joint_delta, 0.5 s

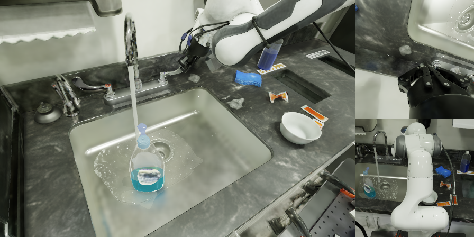R joints 2 32 7 -104 -17 161 7, 749 104 81, 43 1 -90, -21 97 -9, 0. Camera 257 530 467, 54 -46 -71, -58 -81 8

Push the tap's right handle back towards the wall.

R472583527641523435445499
